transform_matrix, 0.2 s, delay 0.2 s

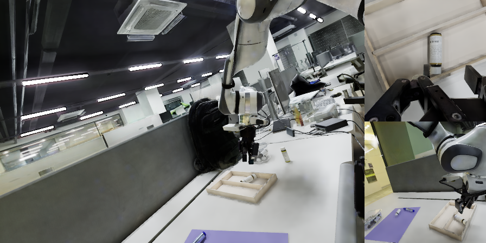R 570 -261 92, 23 32 -92, 83 -56 2, 48. Camera 128 487 425, 70 -71 -5, -67 -64 -39
matrix: 0.504 0.831 0.234 0.570 0.766 -0.556 0.322 -0.261 0.398 0.017 -0.917 0.092; gripper: 0.048

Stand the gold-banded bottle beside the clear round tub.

matrix: 0.438 0.845 0.307 0.583 0.691 -0.535 0.486 -0.230 0.575 0.000 -0.818 0.079
